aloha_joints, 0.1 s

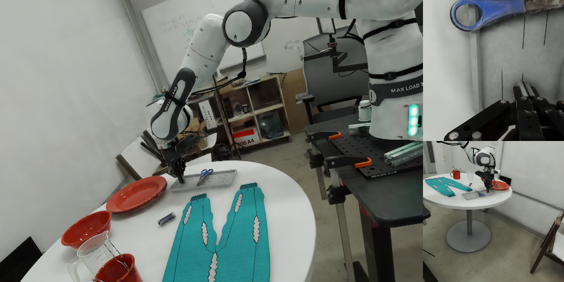R joints -15 67 -2 -67 1 136 -3, 715 -208 17, 0 0 -100, 24 97 0, 1. Camera 346 679 439, 21 -93 -30, -95 -11 -30
[-0.269, 1.175, -0.027, -1.168, 0.025, 2.371, -0.046, 0.01]

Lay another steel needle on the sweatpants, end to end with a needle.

[-0.268, 1.117, -0.029, -1.217, 0.024, 2.355, -0.042, 0.01]
